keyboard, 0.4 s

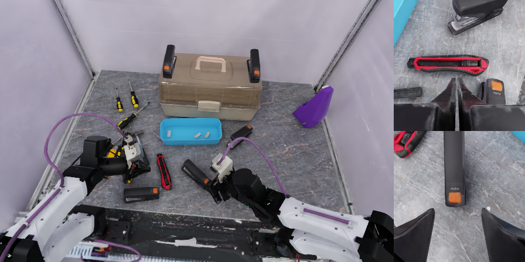R 69 772 300, -63 49 59, 68 -1 73, 60. L -161 748 337, 85 43 30, 34 -3 -94, 0. Camera 854, 1 83 55, 100 -1 0

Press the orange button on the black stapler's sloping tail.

L> a1 w1
